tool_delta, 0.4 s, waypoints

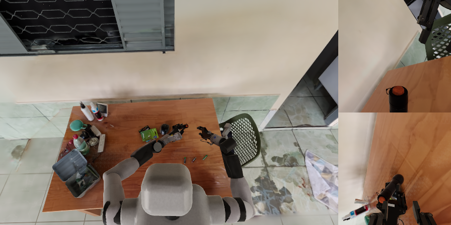R 183 1086 603, -49 58 65, 31 81 -49, 39. L 72 1157 679, 68 20 70, 50 57 -65, 27. Camera 1250, -2 82 57, 100 2 0

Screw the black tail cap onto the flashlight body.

R575517457499501476501 L515512537507498465473
